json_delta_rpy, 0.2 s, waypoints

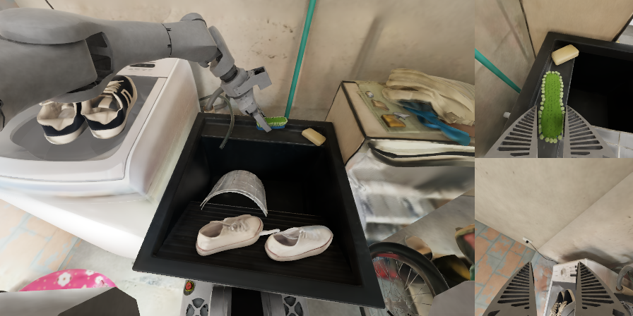R 599 -82 590, 68 71 -18, 27 -47 -84, 83. L 612 -92 62, 6 -54 -84, -99 -11 0, 47. Base. Head 0 51. Camera 45 23 546, 64 -1 -77, -2 -100 -1

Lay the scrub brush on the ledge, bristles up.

{"right": {"position": {"x": 0.1, "y": 0.0, "z": 0.0}, "rotation": {"roll": -0.1, "pitch": -0.1, "yaw": 0.0}, "grip": 0.70}, "left": {"position": {"x": 0.7, "y": -0.3, "z": 1.2}, "rotation": {"roll": -0.1, "pitch": -0.1, "yaw": -0.1}, "grip": 0.35}}
